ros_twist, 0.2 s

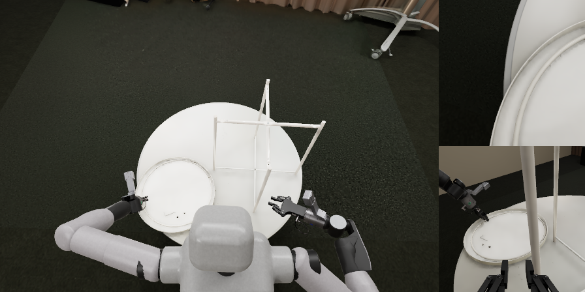R 267 -201 312, 44 87 -22, 86 -48 -18, 21. L 374 446 15, 37 12 -92, 32 -95 0, 19. Camera -93 19 1376, 51 0 -86, 0 -100 0

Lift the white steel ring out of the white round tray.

right_twist: {linear: {x: 0.000, y: 0.000, z: 0.000}, angular: {x: 0.00, y: 0.00, z: 0.00}}
right_gripper: {position: 0.020}
left_twist: {linear: {x: -0.007, y: -0.007, z: -0.011}, angular: {x: -0.01, y: 0.04, z: 0.00}}
left_gripper: {position: 0.000}
